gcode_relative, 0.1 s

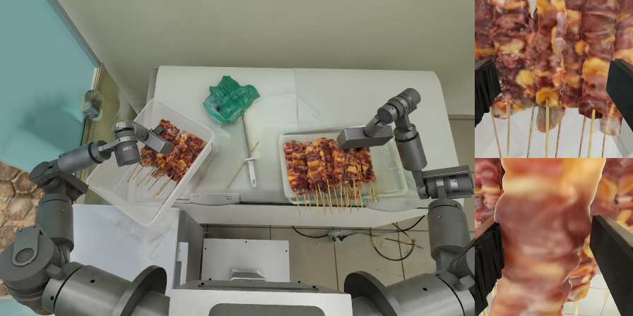R 496 -394 201, -1 0 -100, 10 -99 0, 44. L 508 352 204, 23 -14 -96, -52 -85 0, 63. Camera 72 42 1310, 32 1 -95, 2 -100 0

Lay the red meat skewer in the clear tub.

T1 G91 G1 X0.4 Y2.2 Z1.9 A0.0 B0.0 C0.0 S37.4
T2 G91 G1 X1.2 Y-0.7 Z3.2 A-0.2 B-0.2 C-0.1 S64.7
